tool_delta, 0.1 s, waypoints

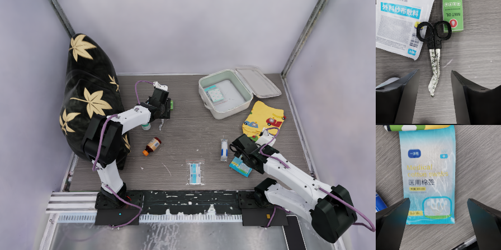R 265 884 344, 34 80 49, 80 3 -60, 86. L -153 874 596, 1 74 68, 100 4 -6, 47. Camera 947, -2 86 51, 100 2 0

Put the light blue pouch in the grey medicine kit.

R497479521513505509501 L463503537503487503499
